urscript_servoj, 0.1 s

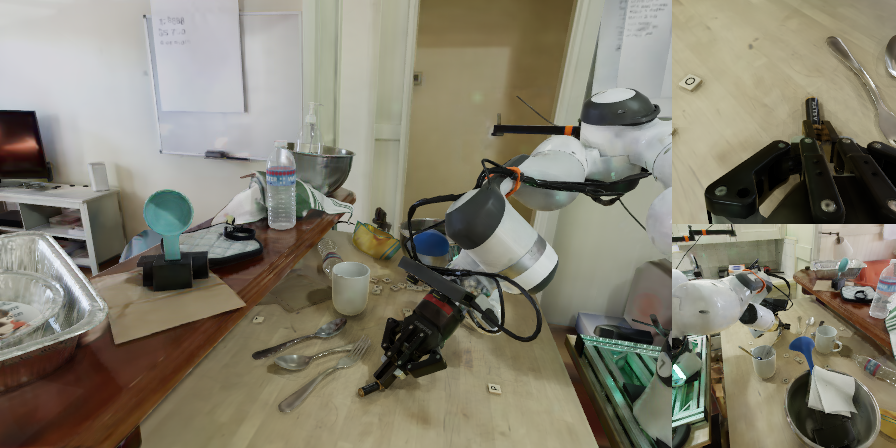R joints -88 73 74 -159 35 206 55, 464 86 22, 53 58 -61, 74 -67 1, 13. Camera 407 605 458, 26 -91 -32, -96 -28 3
servoj([-1.5350, 1.2820, 1.2920, -2.7752, 0.6180, 3.5921, 0.9667])
rq_move(217)

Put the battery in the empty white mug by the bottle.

servoj([-1.5541, 0.9061, 1.4766, -2.7314, 0.8716, 3.3292, 1.0733])
rq_move(254)
